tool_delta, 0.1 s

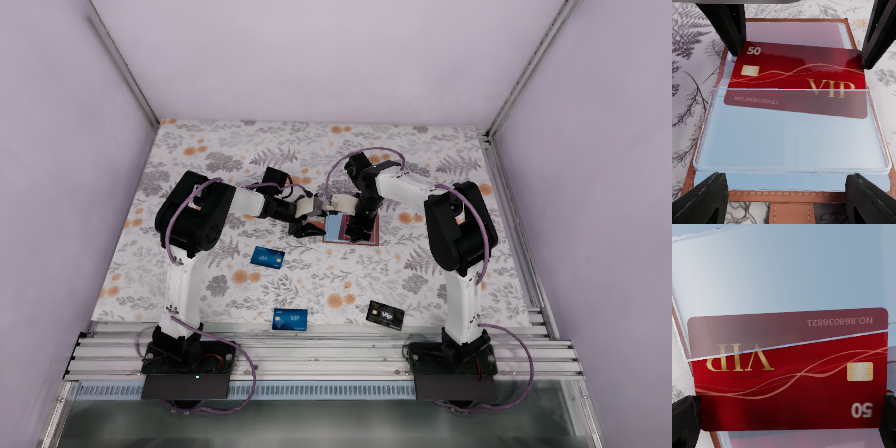R 92 824 460, -15 99 1, 22 2 97, 85. L -4 835 475, 88 47 -4, -4 0 -100, 58. Camera 850, 4 87 49, 100 -4 0

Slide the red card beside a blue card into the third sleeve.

R502502497501503497496 L498502501500499499499
